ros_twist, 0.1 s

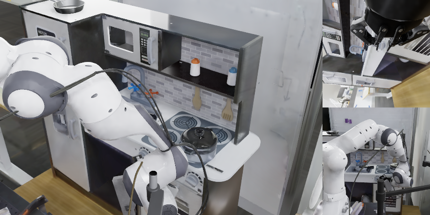R 521 -225 -45, 58 78 -25, -1 -30 -95, 35. Camera -218 -887 778, 68 52 -52, 60 -80 0

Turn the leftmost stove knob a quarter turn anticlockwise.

twist: {linear: {x: 0.044, y: 0.030, z: -0.013}, angular: {x: 0.00, y: 0.00, z: 0.00}}
gripper: {position: 0.034}
